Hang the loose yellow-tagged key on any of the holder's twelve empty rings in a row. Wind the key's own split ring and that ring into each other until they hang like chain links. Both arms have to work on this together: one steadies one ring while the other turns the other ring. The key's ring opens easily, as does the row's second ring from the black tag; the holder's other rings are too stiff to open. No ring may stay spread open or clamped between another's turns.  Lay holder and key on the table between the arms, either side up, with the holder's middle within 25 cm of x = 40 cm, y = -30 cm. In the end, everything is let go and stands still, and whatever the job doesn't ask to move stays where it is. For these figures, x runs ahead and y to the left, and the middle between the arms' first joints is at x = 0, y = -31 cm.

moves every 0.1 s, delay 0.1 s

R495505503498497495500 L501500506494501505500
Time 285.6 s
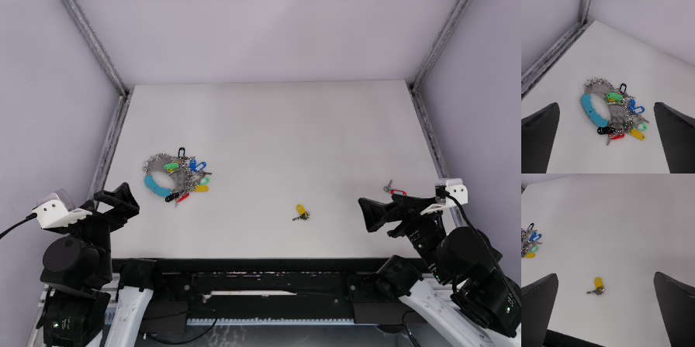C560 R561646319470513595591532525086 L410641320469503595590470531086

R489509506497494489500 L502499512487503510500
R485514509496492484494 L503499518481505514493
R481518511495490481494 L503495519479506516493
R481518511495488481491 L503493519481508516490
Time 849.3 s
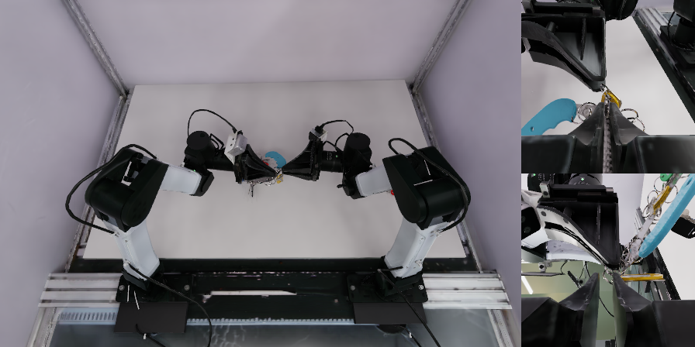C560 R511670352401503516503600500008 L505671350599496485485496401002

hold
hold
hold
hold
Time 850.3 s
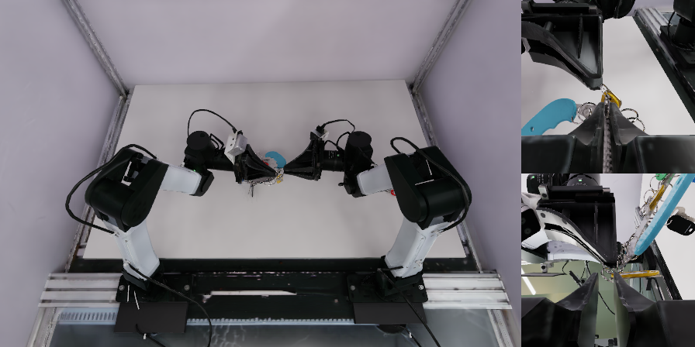C560 R512670352401504516504600498012 L505671350599496485485496401002

R504499494
R503500494
R502500494
R501500494
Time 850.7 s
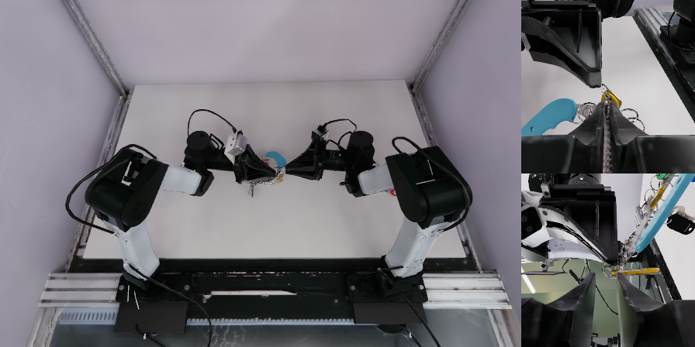C560 R513670352401503515503600498015 L505671350599496485485496401002

R501500495
R501500495
R501501495
R501501496
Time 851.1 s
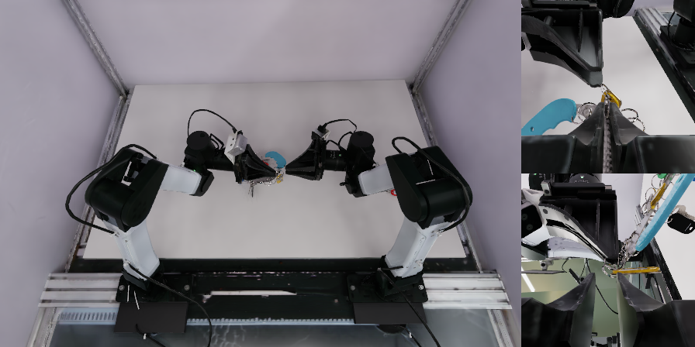C560 R513670352401503515503600499015 L505671350599496485485496401002

R501500497
R500499499
hold
hold
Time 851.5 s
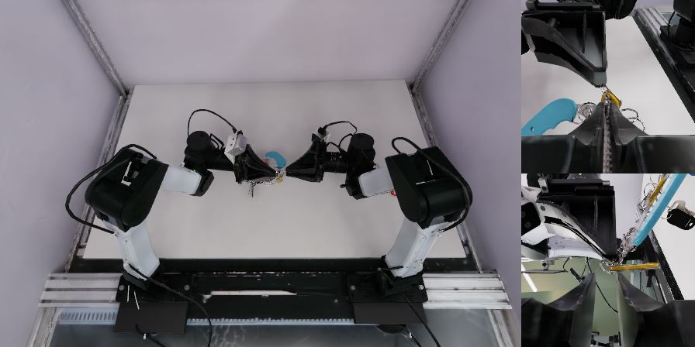C560 R513670351401503515503600497015 L505671350599496485485496401002

hold
R500498500505499499500
R500498500509498499500
R499497499514497499500
R499496499518496499500
R499495500522495499500
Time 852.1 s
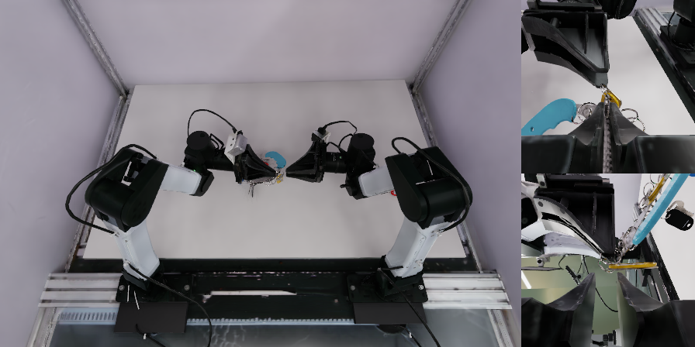C560 R513671350401503514503600503015 L505671350599496485485496401002

R498494500526494499500
R498492501529493499500
R498491502531492499500
R497491501532492499500
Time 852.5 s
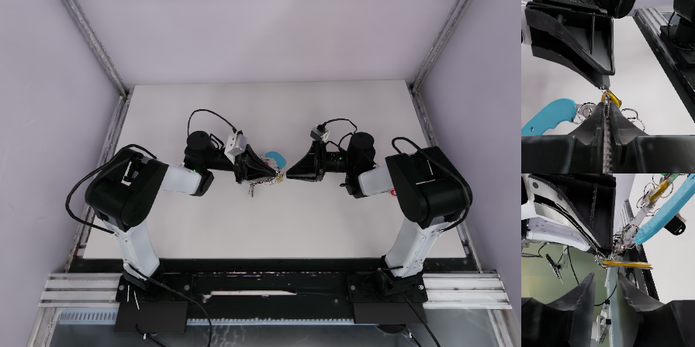C560 R513671349400502509504598521015 L505671350599496485485496401002

R497492501532492499500
R497493500532492499500
R497494500531492499500
R497494500531492499500
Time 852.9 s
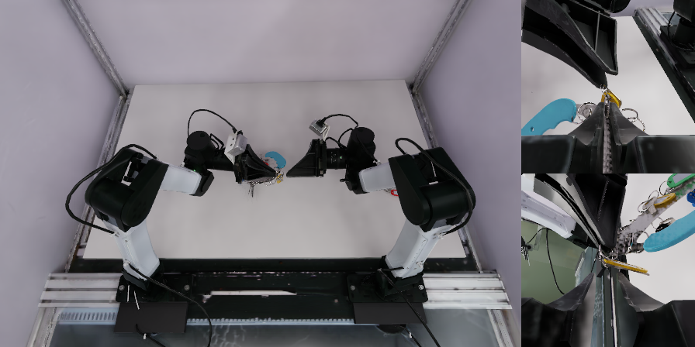C560 R513671349400502503503588547015 L505671350599496485485496401002

R497495500530492499500
R496495500528492499500
R495496500525492499500
R495497499522492499500
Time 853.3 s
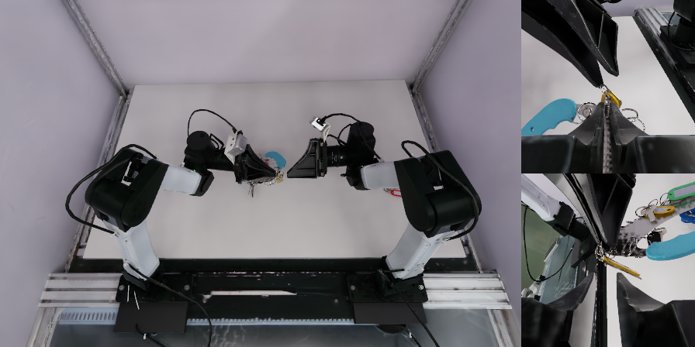C560 R514671349400503498501573568015 L505671350599496485485496401002

R495497498520493499500
R496497498514494499500
R496496498510496500500
R496494499506496500500
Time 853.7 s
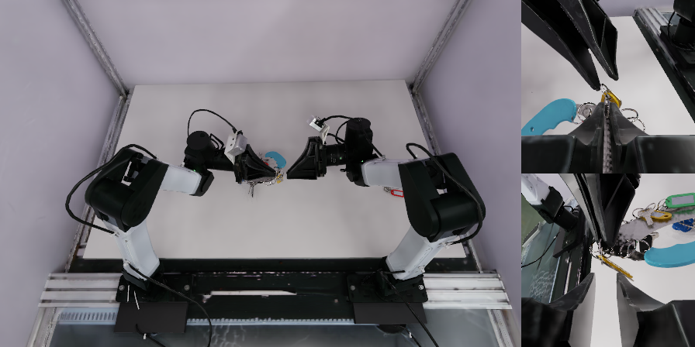C560 R514672349400505494498561579015 L505671350599496485485496401002

R496494499504497501500
R496493499503497500500
R496492499503497501500
R496493499503498501500
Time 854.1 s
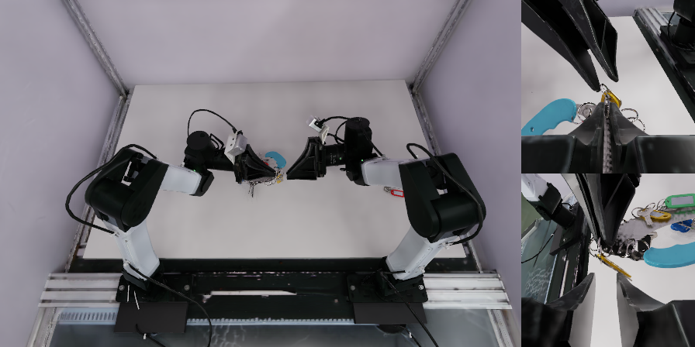C560 R513672349400505493498560580015 L505671350599496485485496401002

R498494499
R499497500
R500498500
hold
